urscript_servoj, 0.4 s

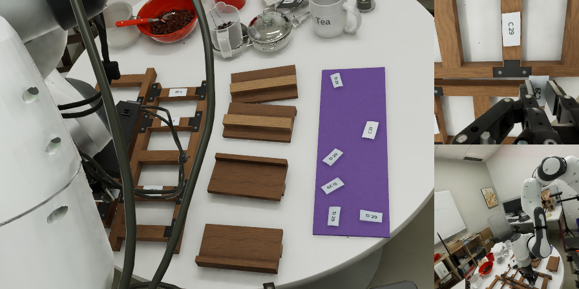R joints -5 31 16 -135 -28 164 -35, 476 135 79, 0 1 -100, -95 33 0, 20. Camera -84 -175 853, 61 10 -79, -15 -96 -23
servoj([-0.0944, 0.5454, 0.2843, -2.3483, -0.4836, 2.8543, -0.6163])
rq_move(196)

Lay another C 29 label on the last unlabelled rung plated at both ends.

servoj([0.0627, 0.6571, 0.2738, -2.1843, -0.4849, 2.7854, -0.4992])
rq_move(233)
